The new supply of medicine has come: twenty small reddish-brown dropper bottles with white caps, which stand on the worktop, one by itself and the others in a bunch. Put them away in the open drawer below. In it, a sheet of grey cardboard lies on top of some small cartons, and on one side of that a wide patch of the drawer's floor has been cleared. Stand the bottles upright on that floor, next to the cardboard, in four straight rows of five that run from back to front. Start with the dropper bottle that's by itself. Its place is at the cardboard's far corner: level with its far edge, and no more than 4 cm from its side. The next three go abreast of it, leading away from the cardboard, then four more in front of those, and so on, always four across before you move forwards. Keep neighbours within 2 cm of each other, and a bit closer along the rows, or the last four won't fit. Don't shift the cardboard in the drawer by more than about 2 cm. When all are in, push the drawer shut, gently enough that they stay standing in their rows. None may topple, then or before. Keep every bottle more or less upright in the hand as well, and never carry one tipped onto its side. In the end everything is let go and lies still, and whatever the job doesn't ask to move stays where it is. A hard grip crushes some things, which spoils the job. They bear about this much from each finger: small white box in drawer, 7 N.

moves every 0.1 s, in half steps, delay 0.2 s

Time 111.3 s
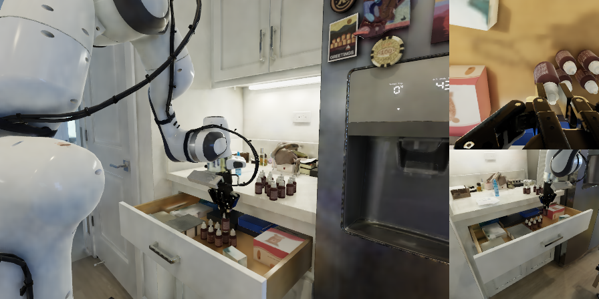C506 R503588450511599511428500570019e451451364

R501562521
R502552523
R502542525
R501538527
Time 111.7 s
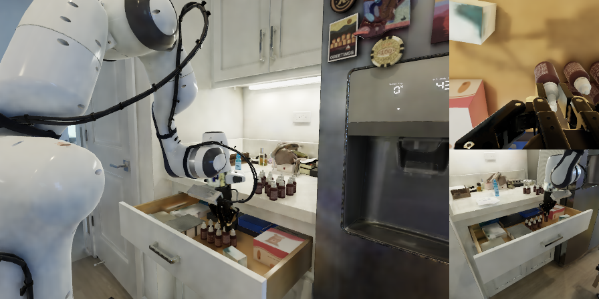C506 R504598449512599510429501570019e454455370

R499532527
R499528527
R498520524
R498514522
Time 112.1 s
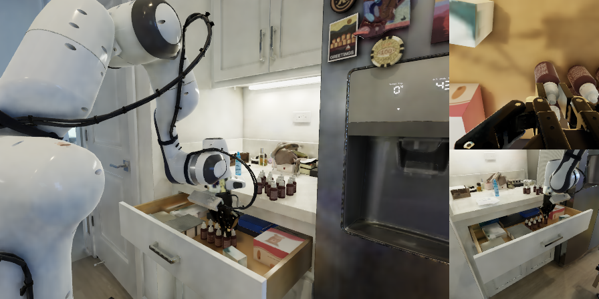C506 R504603450512599510428502570019e455458373

R499510520
R497508520
R497506518
R498506516
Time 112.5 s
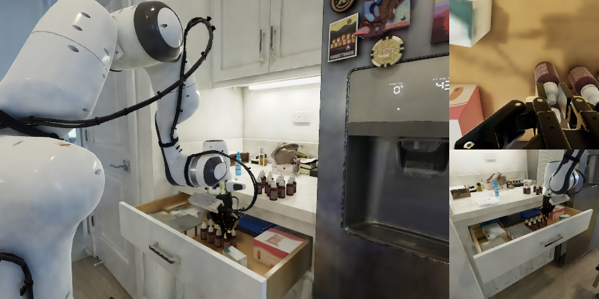C506 R504604451512599511428501570019e455459374

R499506510
R503504505
hold
hold
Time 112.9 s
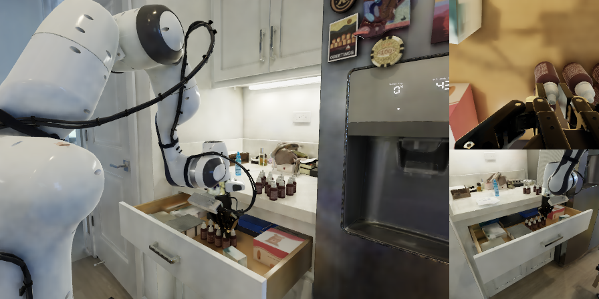C506 R504604453512599512429500570019e456460375

hold
hold
R499498498
R499498498
hold
